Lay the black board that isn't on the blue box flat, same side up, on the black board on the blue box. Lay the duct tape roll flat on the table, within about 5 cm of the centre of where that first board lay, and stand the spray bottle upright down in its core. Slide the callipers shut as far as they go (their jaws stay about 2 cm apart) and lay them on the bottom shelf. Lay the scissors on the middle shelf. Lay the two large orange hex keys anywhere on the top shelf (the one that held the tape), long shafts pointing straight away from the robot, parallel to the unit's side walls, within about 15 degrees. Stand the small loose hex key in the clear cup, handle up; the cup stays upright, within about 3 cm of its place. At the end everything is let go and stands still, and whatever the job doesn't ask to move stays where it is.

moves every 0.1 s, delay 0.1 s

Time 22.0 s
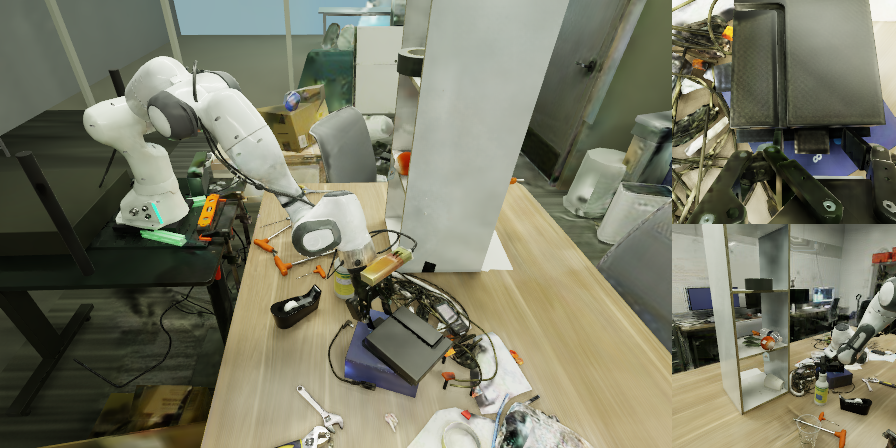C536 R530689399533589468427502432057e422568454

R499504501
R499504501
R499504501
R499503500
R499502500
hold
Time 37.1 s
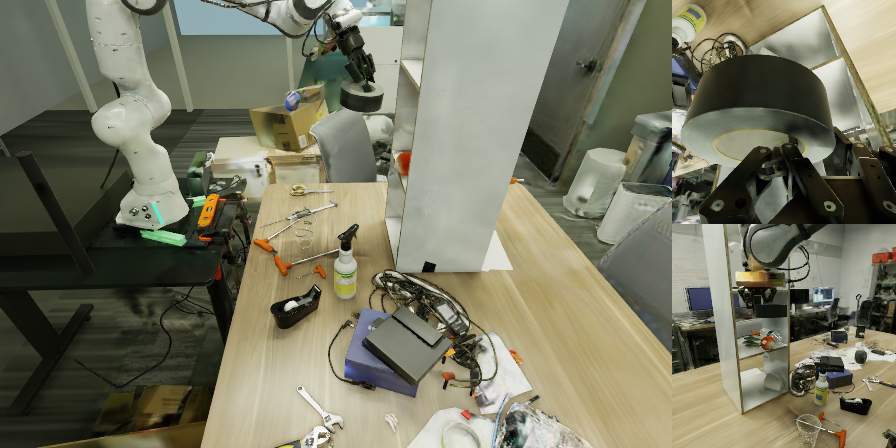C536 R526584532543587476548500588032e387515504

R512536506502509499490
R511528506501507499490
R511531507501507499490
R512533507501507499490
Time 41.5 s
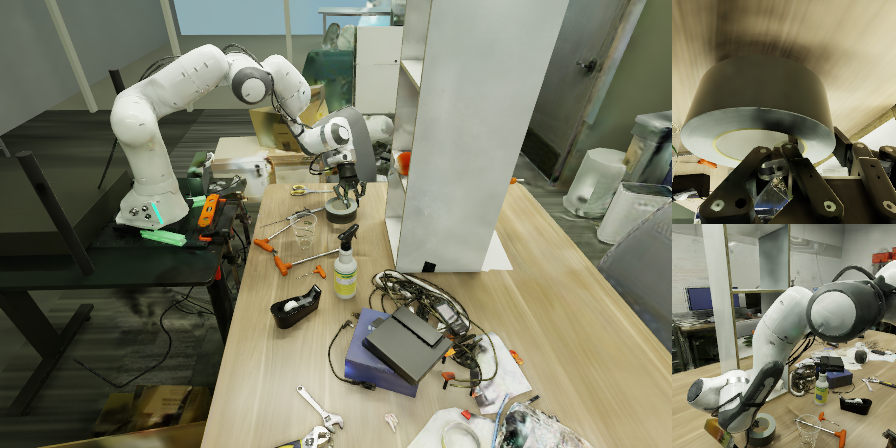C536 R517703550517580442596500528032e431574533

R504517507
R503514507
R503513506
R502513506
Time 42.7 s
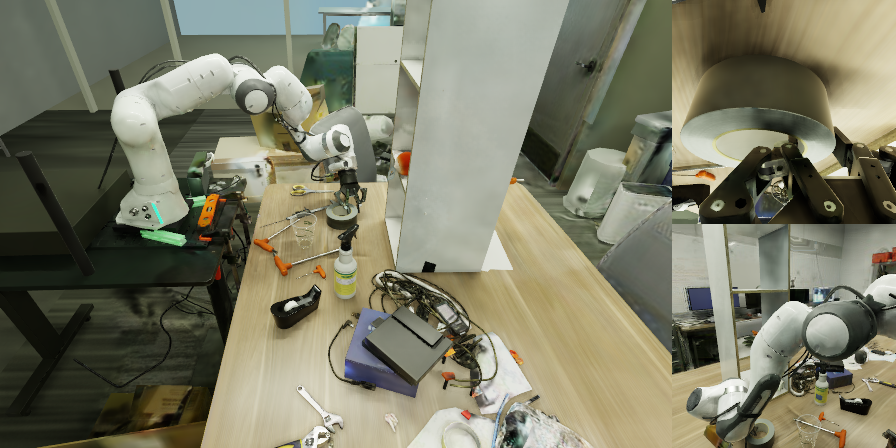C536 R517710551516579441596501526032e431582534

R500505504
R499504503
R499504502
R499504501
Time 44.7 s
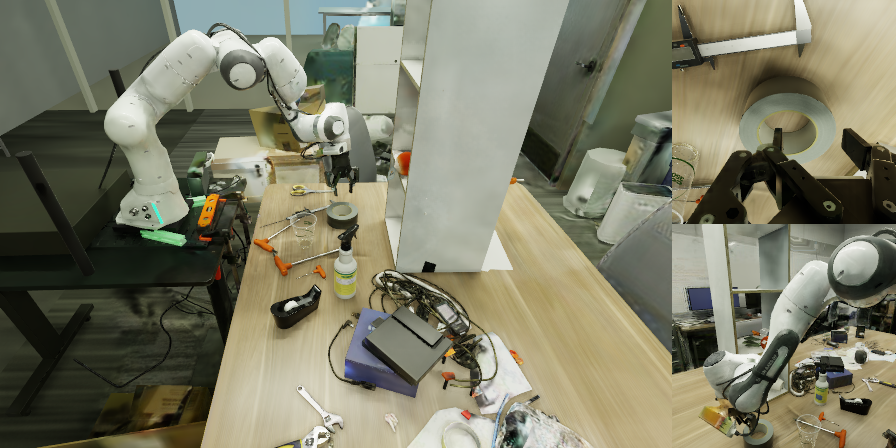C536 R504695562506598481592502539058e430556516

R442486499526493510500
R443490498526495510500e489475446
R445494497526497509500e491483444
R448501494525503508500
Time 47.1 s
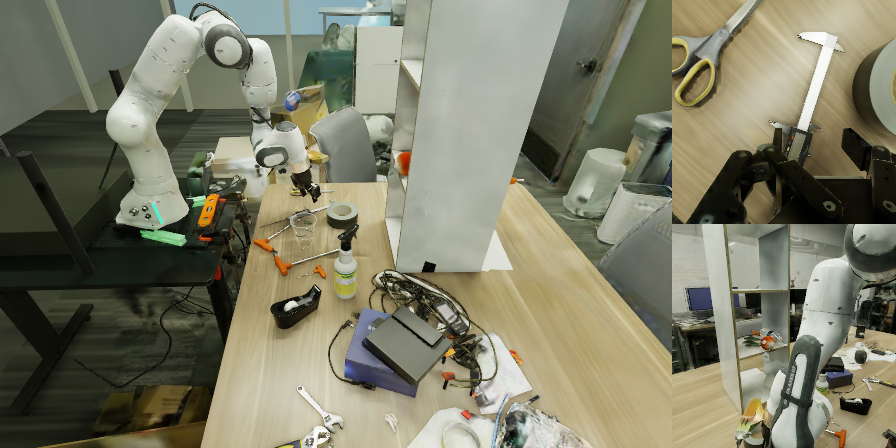C536 R472700564518596521569503428058e420544523

R483478495495529501500
R484481496497521501500
R484483496498512502500
R485486495500506502500
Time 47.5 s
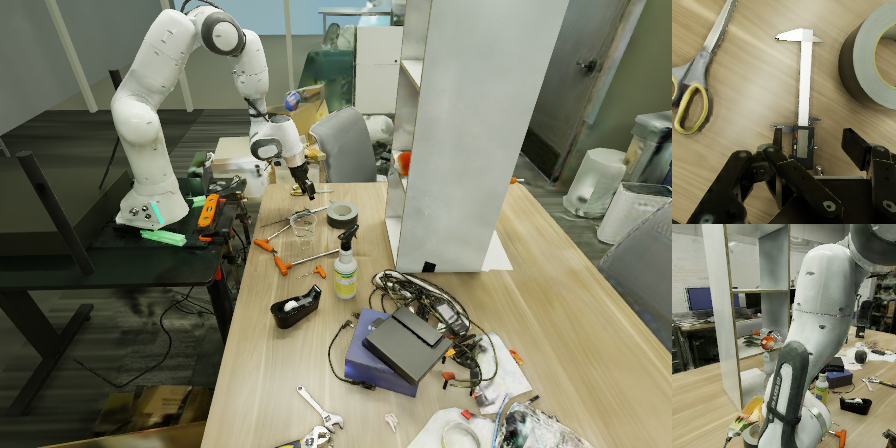C536 R471698565523597513553499415058e413542534

R488488489500504503500
R488488488500503503500
R488488490500502503500
R488488494
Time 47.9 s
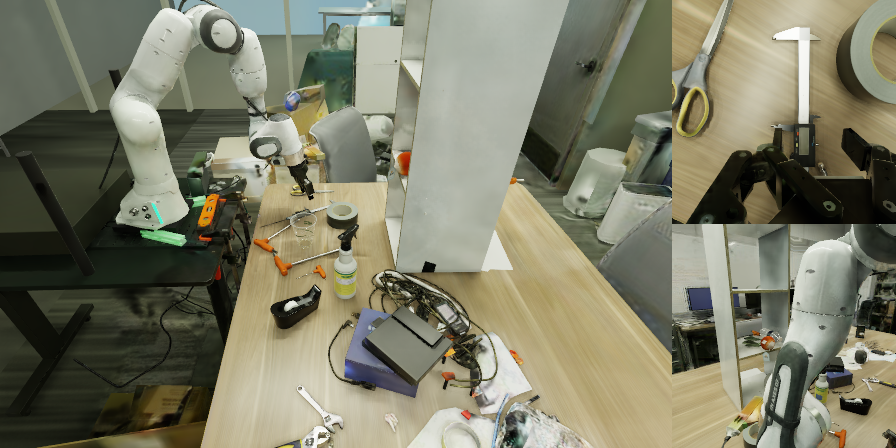C536 R471697564522597512549499413058e412541535

R491490497
R494493499
R497497501
R500501502
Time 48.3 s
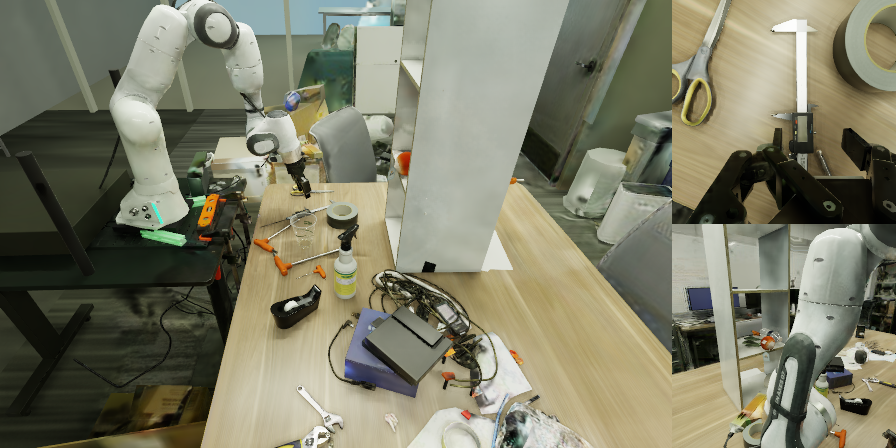C536 R468694562521597511548500413058e409538534

R501503503
R502504503
R502504502
R502504502
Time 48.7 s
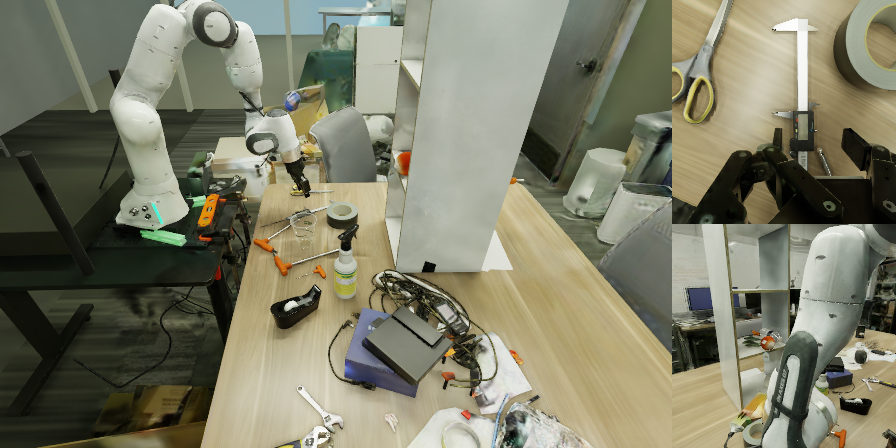C536 R468694562521597512549500413058e409537533

R502504501
R502504501
R502504501
R502503501
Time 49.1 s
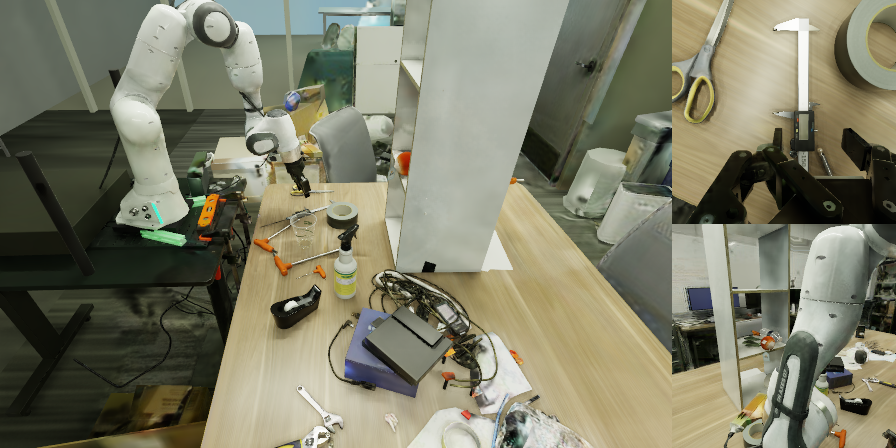C536 R467694562520597512549500413058e409537533

R503502502
R503501502
R503501501
hold
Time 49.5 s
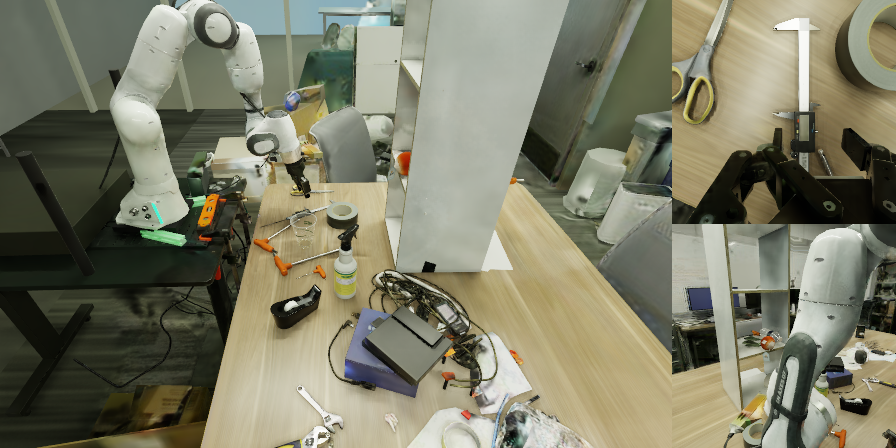C536 R468695562520597512549500413058e410538533

hold
hold
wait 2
R498513497
R496528494
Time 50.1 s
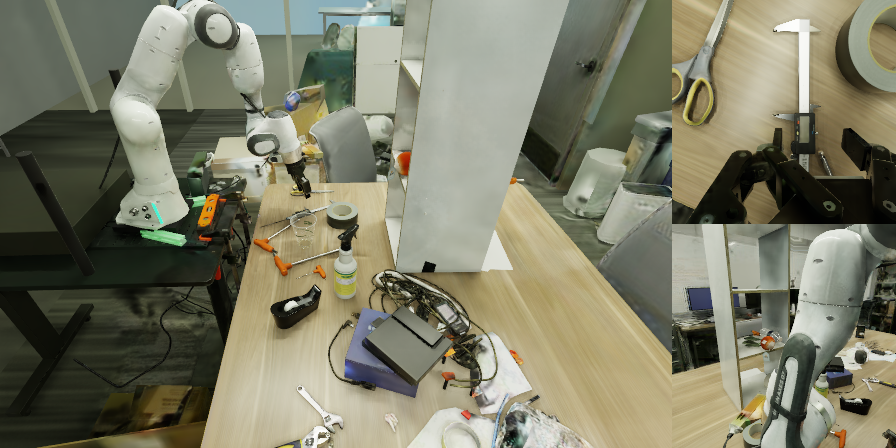C536 R468695563521597512549500413058e411539533

R496529494500499500500
R496534493
R498533495
R500530496
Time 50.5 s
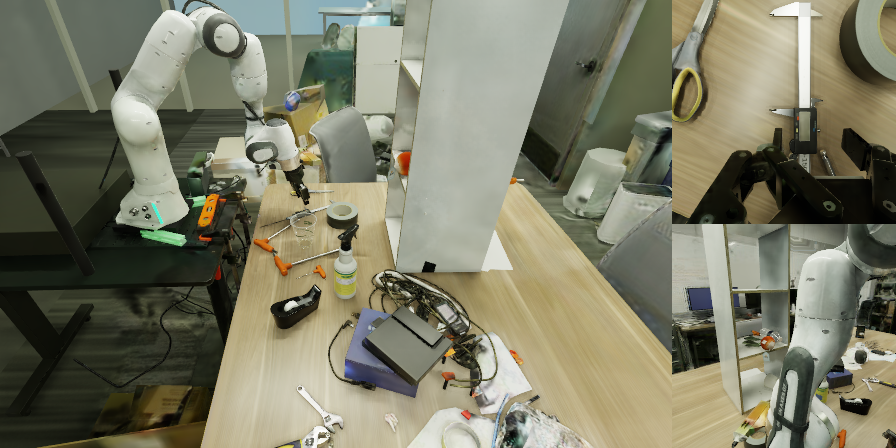C536 R466703560521597512549500413058e415544533

R500525498501498499500e522525493
R501521499e520523492
R502518500
R503515499
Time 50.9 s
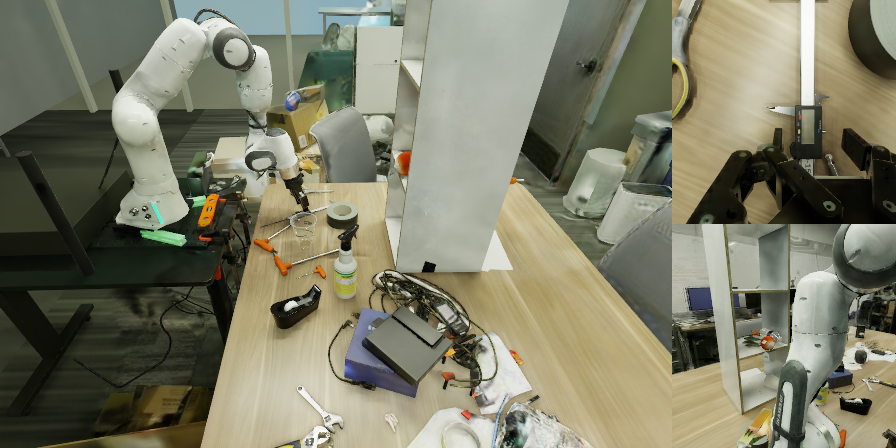C536 R466710560521597513549501413058e421551532

R502513499
R501509499
R500508499
R500509499
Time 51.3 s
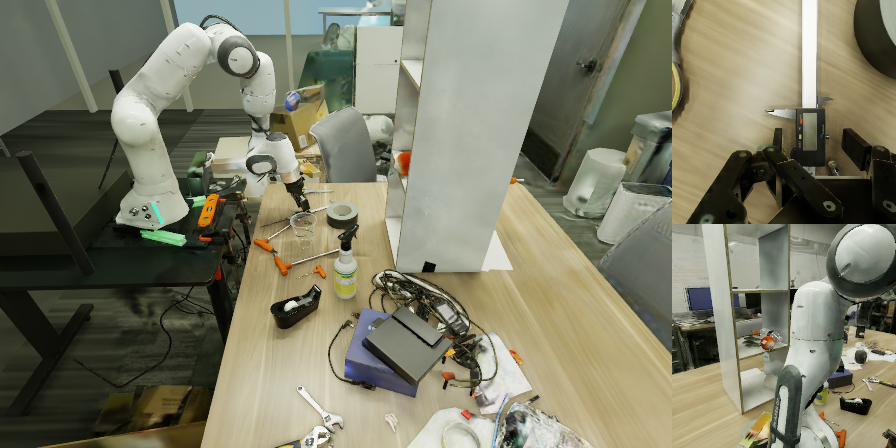C536 R466713560521597513549501413058e423554532

R501510498
R501508498
R501506497
R500503497e505505496
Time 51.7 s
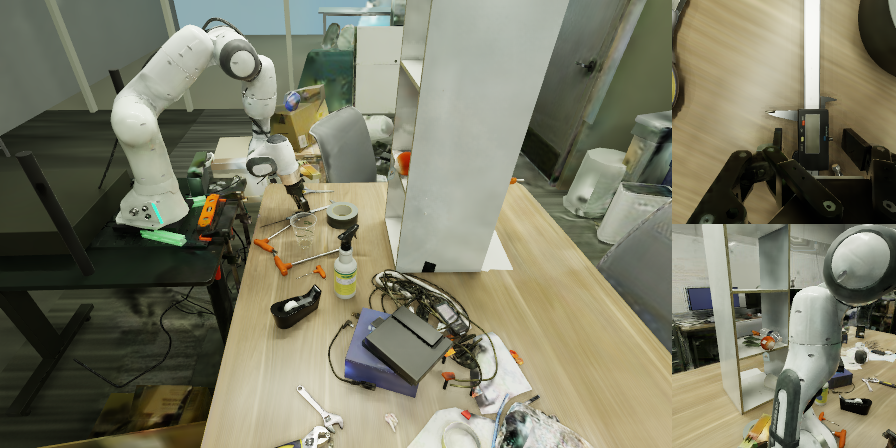C536 R466716560521597513549501413058e424556532

R500501498
R500500498
R501500498
R500501498
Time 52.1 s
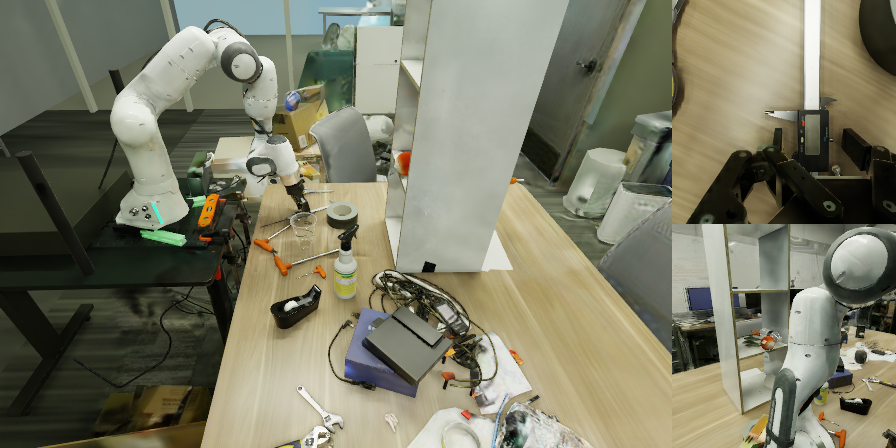C536 R466716560521597513550501413058e425557531

R499501498
hold
hold
hold
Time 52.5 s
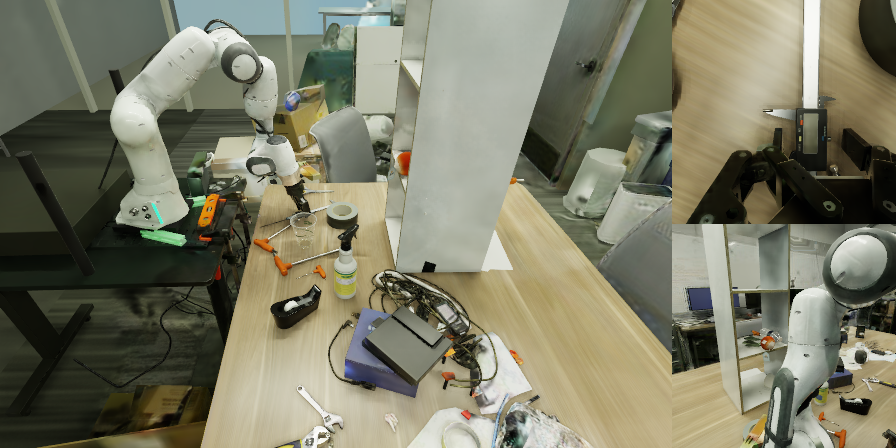C536 R466716559521597513551500414058e425557531

hold
hold
R500500500500500500460
R500500500500500500460
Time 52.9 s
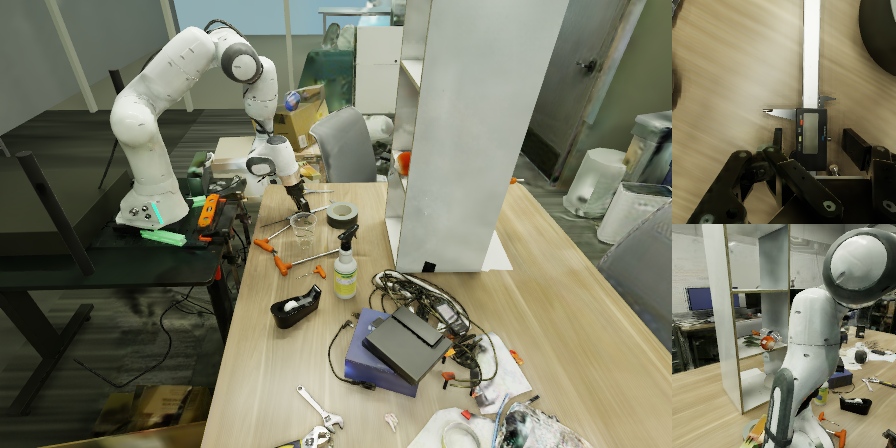C536 R466716559521597513551500414056e425557531

R500500500500500500460
R500500500500500500460
R500500500500500500463
R500500500500500500470
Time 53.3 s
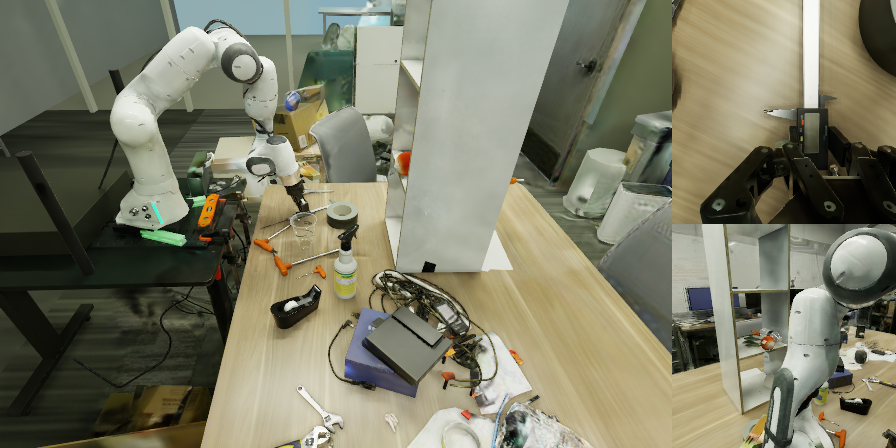C536 R466716560521597513551500414030e425557531

R502476500499498501470
R504452500498496501470
R512442501496489503490
R517435502494482504490
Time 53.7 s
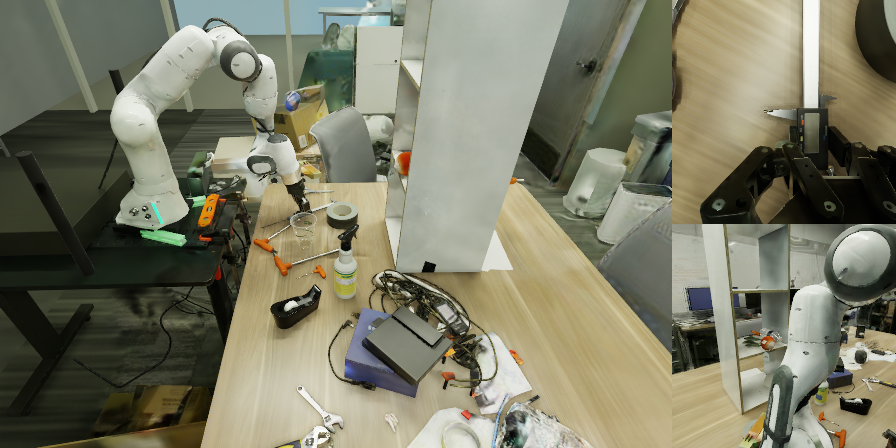C536 R468713560521597513553500415030e423554531

R518439502493477506490
R517447502492475506490
R518456502491474506490e464470514
R520463501490473506490e471480513
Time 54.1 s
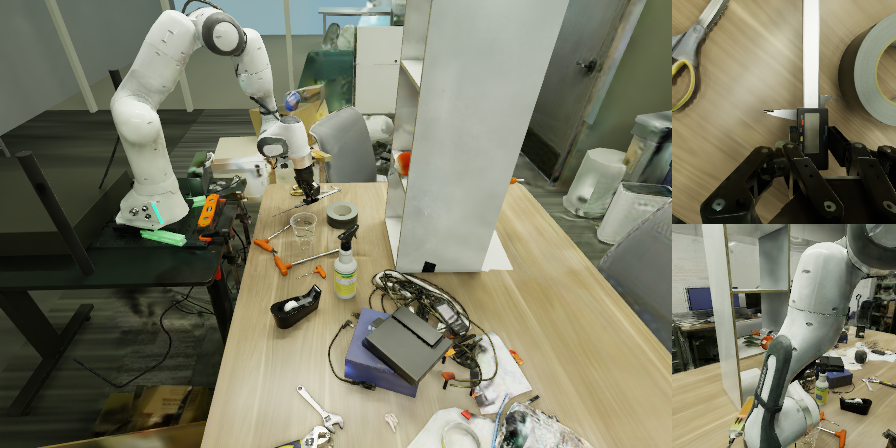C536 R475699561514598510570497428030e413542535

R522467501489473506490
R524468503488474506490
R525468502487474506490
R525468502487475506490
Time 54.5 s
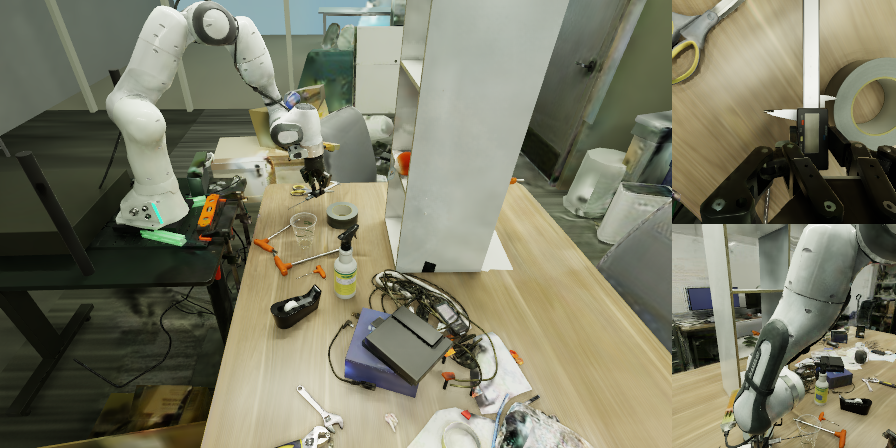C536 R483690562507600502588495453030e408539538

R526469502486475506490
R527470501485476505490
R528473501483476504490
R529477502482477504490
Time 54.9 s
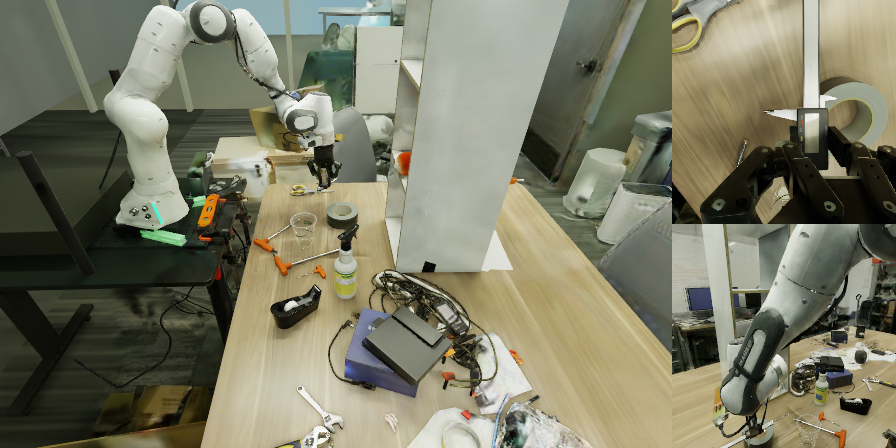C536 R490682564503600492597495477030e406540540

R530481502480478503490
R531483503478479502490
R532486503476480500490
R532487504475481499490
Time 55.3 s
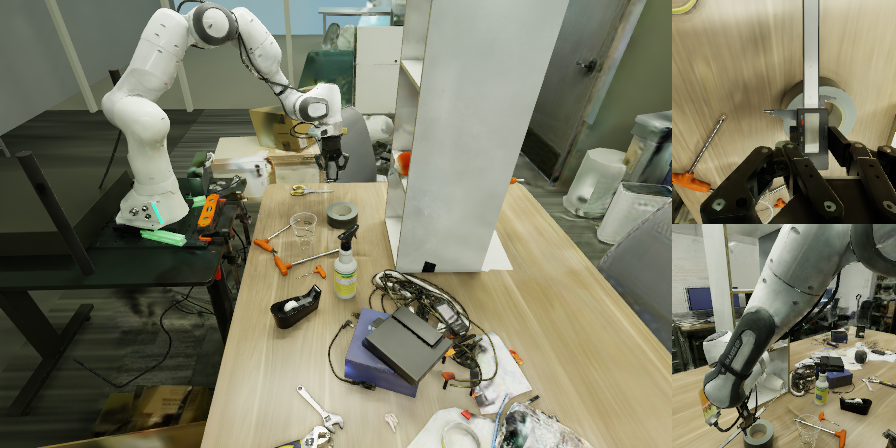C536 R497678566504597476600496500030e407544545

R533489504474481498490
R535489503474482496490
R538489502474481494490
R540488501475481493490
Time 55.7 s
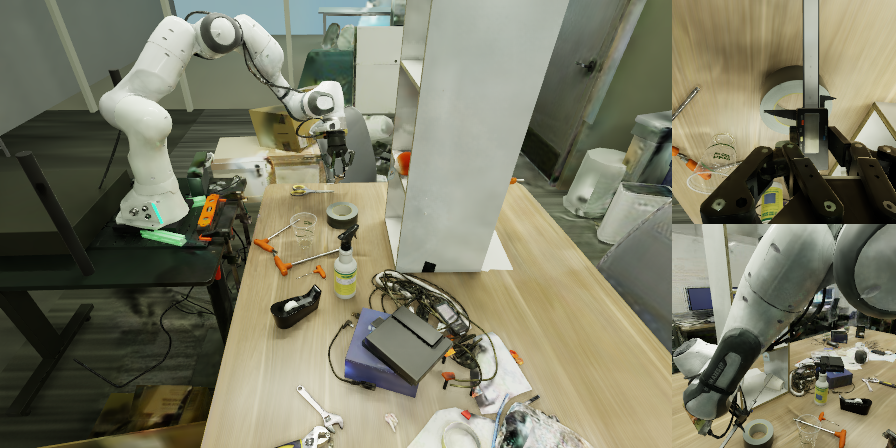C536 R503678568510591460598497517030e407551551

R542487499476480492490
R544485499477479492490
R546484498478479491490
R547483498479478490490
